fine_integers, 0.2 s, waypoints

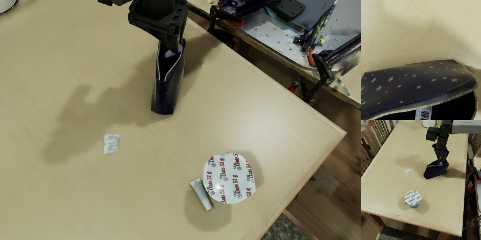R 418 29 140, 7 -11 -99, -87 -50 -1, 16. Camera 656 320 542, -28 -34 -90, -75 66 -2
41805,2898,14022,26669,-15396,1732,1553

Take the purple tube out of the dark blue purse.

39922,4581,18336,25521,-15002,4090,867
